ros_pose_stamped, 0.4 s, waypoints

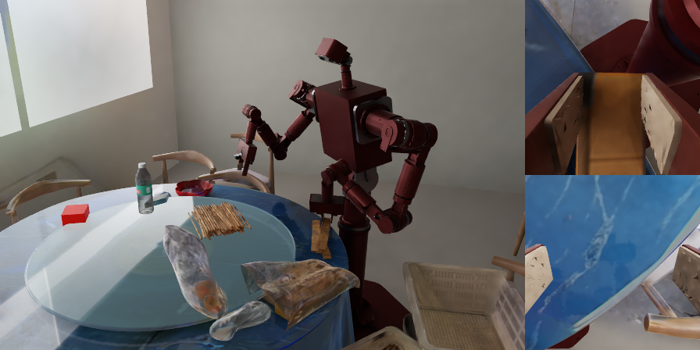R 336 -418 118, 24 0 -97, 0 -100 0, 74. L 92 23 17, -26 -43 -86, -85 53 -1, 30. Camera 952 1622 871, -31 -89 -34, -94 33 0
right_pose: {position: {x: 0.3356, y: -0.4182, z: 0.1179}, orientation: {x: 0.993, y: 0.000, z: 0.122, w: 0.000}}
right_gripper: {position: 0.0740}
left_pose: {position: {x: 0.0920, y: 0.0230, z: 0.0165}, orientation: {x: 0.467, y: -0.844, z: 0.130, w: 0.228}}
left_gripper: {position: 0.0297}

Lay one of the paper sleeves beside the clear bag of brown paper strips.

right_pose: {position: {x: 0.3370, y: -0.4191, z: 0.1194}, orientation: {x: 0.993, y: 0.000, z: 0.122, w: 0.000}}
left_pose: {position: {x: 0.1136, y: 0.0353, z: 0.0461}, orientation: {x: 0.467, y: -0.844, z: 0.130, w: 0.228}}
left_gripper: {position: 0.0235}
